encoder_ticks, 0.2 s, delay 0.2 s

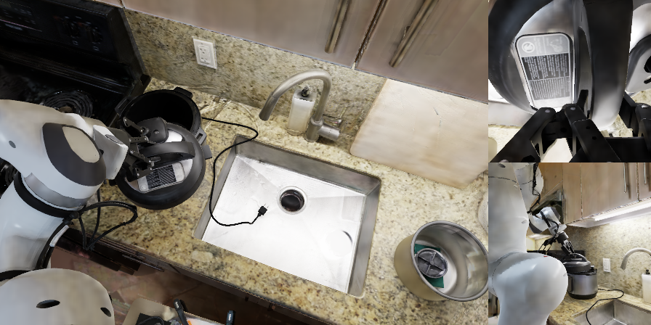R joints 8 -18 35 -127 -23 119 116, 429 285 466, 44 -29 -85, 83 50 25, 28. Camera 142 -7 1114, 44 11 -89, 26 -97 0
2138,1846,2445,601,1785,3397,3369,28

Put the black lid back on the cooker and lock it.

2129,2152,2480,893,1602,3329,3409,0
